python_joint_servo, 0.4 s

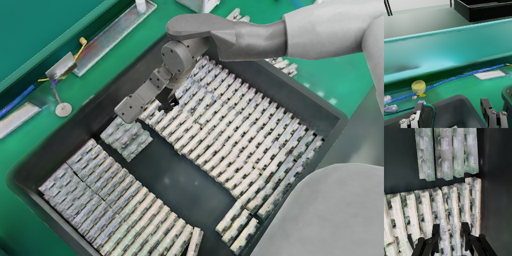R joints 60 55 -76 -95 -2 39 55, 482 -239 142, 31 10 -95, 95 -6 30, 28. L joints 12 27 -29 -125 -30 45 -25, 470 327 352, 93 -27 -24, -27 -96 1, 72. Camera 139 58 907, 27 -35 -90, -79 -62 0
right.servo_j([1.043, 0.952, -1.318, -1.657, -0.043, 0.687, 0.957])
right.gripper.move(0.028)
left.servo_j([0.216, 0.476, -0.502, -2.189, -0.529, 0.785, -0.435])
left.gripper.move(0.072)

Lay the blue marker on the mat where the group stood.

right.servo_j([0.937, 1.310, -1.186, -1.659, 0.184, 0.365, 0.832])
right.gripper.move(0.027)
